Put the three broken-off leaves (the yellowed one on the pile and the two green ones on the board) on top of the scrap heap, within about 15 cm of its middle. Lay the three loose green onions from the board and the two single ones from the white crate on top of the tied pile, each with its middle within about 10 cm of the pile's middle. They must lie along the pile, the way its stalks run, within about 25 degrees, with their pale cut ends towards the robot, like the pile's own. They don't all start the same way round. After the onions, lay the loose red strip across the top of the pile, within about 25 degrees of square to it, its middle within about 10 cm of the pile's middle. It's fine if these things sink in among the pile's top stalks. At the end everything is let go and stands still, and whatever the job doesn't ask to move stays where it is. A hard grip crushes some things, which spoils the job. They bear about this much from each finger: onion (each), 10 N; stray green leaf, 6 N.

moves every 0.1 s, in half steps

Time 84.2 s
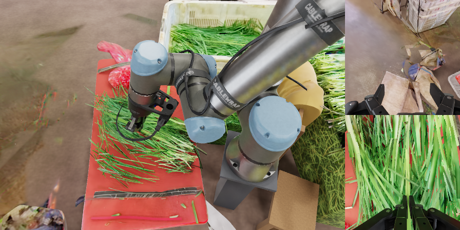C556 R474670350483599501458493410007 L418570166454587514529501596087

R500530500500500500514
R500512500500500500514
R503498500500500500513
hold
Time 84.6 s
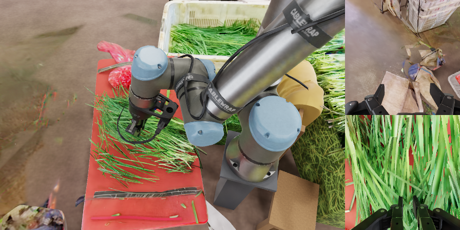C556 R474672350483599501458493410021 L418570166454587514529501596087

hold
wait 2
R501474504
R503448510500498500500
R509422534502480499500
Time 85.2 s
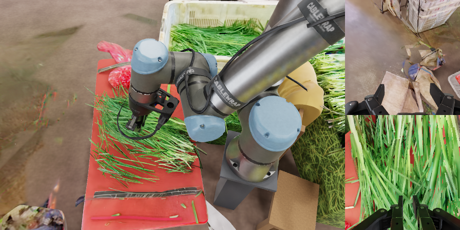C556 R475667351484599500459494409021 L418570166454587514529501596087

R519418556500460497500
R529452586501434494500
R522482564500450497500
R528512577502438496500
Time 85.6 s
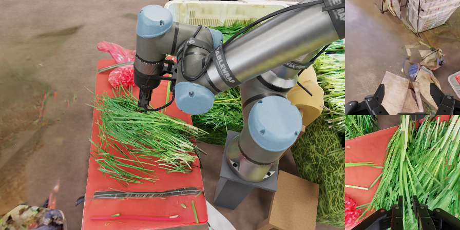C556 R480659363487599496491495401021 L418570166454587514529501596087

R529512586503428495500
R528512582503432495500
R530514583503430495500
R519510554502454496500
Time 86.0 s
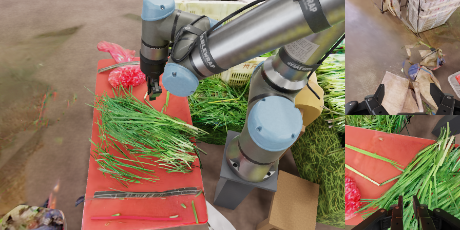C556 R485661378492599494533497406021 L418570166454587514529501596087

R529516586503432495500
R518510552503456498500
R531516588505428496500
R535518600508416497500
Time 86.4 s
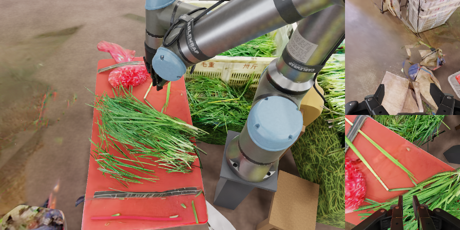C556 R490664391497600494566498425021 L418570166454587514529501596087

R549524637509390495500
R545532625509398498500
R539538612509408498500
R526562579506436501500
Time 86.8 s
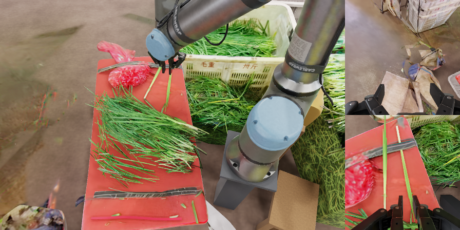C556 R497670413500600499598500478021 L418570166454587514529501596087

R518580552506460501500
R507580522501484502500
R503564508500492500500
R501534502
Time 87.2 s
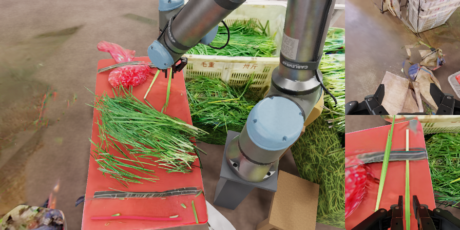C556 R499681418499600500600501491021 L418570166454587514529501596087

R502516499
hold
hold
R499514498
R498526494
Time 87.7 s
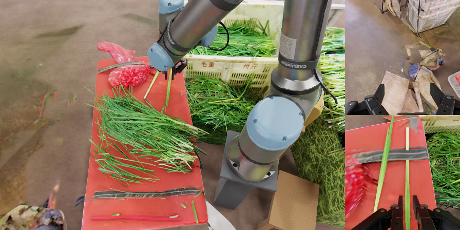C556 R499684418500600500600500491021 L418570166454587514529501596087

R498532494
R499526496
R500516500
R500506500
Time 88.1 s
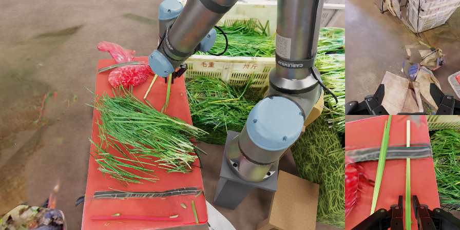C556 R499688417500600500600500491021 L418570166454587514529501596087

R500500500500500500486
R501500502500500500486
R501500502500500500487
hold
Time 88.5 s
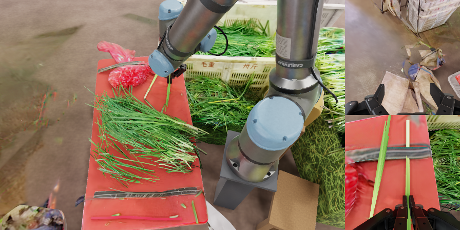C556 R499689417500600500600500491007 L418570166454587514529501596087

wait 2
R498474501
R500450500
R489412496
R481394492
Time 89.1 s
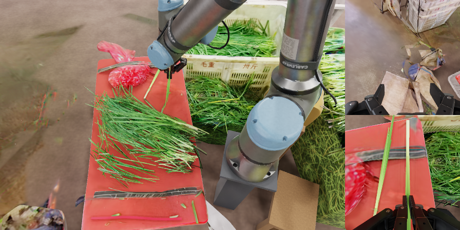C556 R499681417500600500600500491007 L418570166454587514529501596087

R470400488
R470422488
R480462490
R492482496
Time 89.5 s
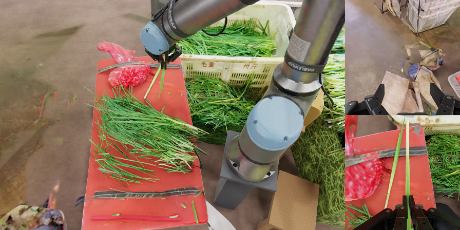C556 R494666415500600500600500491007 L418570166454587514529501596087

hold
hold
R495482487500512500500
R489464473500524500500
R478440446500550500500
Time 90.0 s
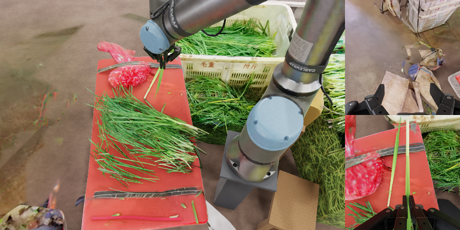C556 R492662412500600500598500481007 L418570166454587514529501596087

R475430429497568500500
R472442405496594501500
R473464394491606502500
R474486389491614505500
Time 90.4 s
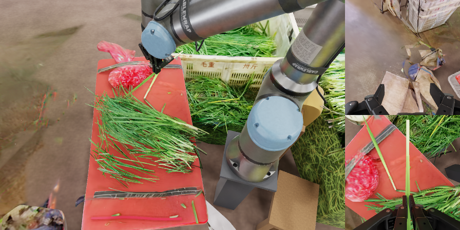C556 R488653397499600497577499436007 L418570166454587514529501596087

R475492390489612506500
R476496392492614509500
R476496394492610509500
R484498431496572508500
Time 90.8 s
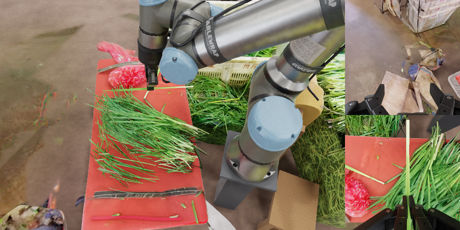C556 R484652377491599495516496401007 L418570166454587514529501596087

R484500434498568507500
R483502427499574508500
R476526407499578508500
R476548417498556507500
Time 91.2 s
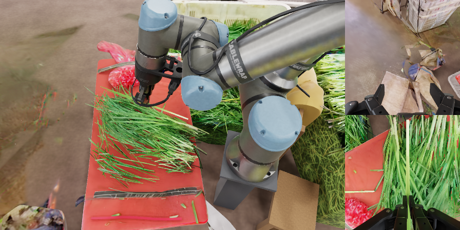C556 R479655362484599500466494406007 L418570166454587514529501596087

R479560440500528503500
R484554457500514500500
R491532479
R498514491
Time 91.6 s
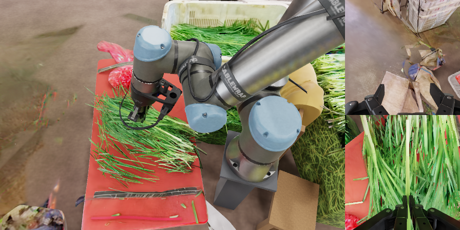C556 R477663354484599501458494410007 L418570166454587514529501596087

hold
hold
R500522500
R500546500
R500558500
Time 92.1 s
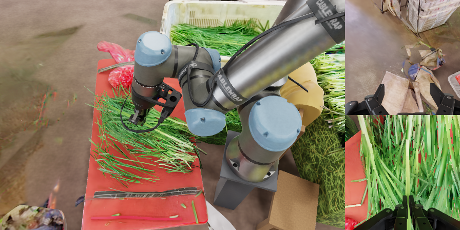C556 R477666354483599501458494410007 L418570166454587514529501596087

R500552500
R500530500500500500514
R501512502500500500514
R500500500500500500513
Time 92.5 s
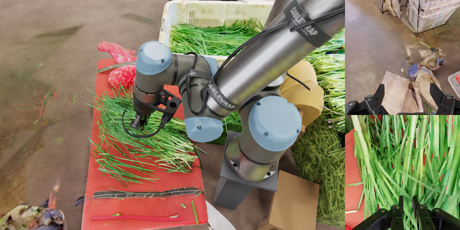C556 R477673354484599501458494410021 L418570166454587514529501596087

hold
hold
hold
R499474506
R500448510
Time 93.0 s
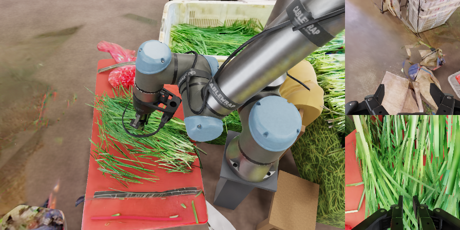C556 R477671355484599501457494410021 L418570166454587514529501596087

R503422536500516500500
R506418559499528498500
R510448597499552496500
R513484617498564494500
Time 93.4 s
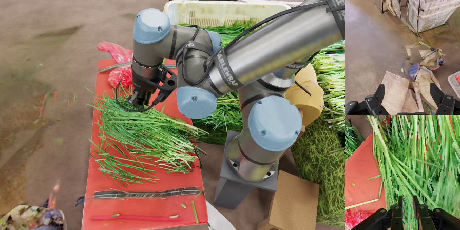C556 R478659367486599504439494421021 L418570166454587514529501596087

R518516636497580492500
R518520643495582491500
R519524648494586492500
R519524648492586493500
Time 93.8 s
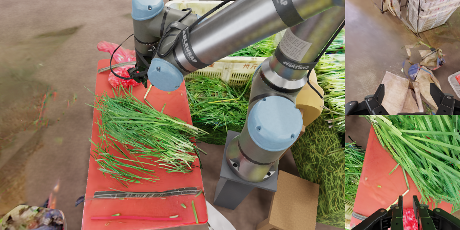C556 R481662393494600506407497463021 L418570166454587514529501596087

R518524646491586495500
R517522644491584495500
R517532632492576496500
R515540620493570498500
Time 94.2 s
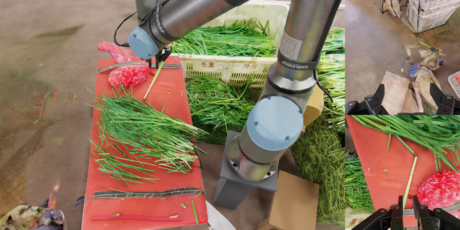C556 R484666416499600503400499508021 L418570166454587514529501596087

R511564583494548499500
R504580558496532501500
R502578522497512500500
R500562510499506498500
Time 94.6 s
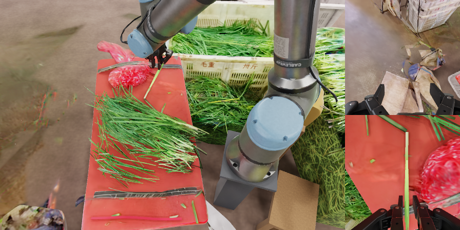C556 R485680428500600500405500532021 L418570166454587514529501596087

R500530500
R502514499
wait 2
R502508506
R503516510
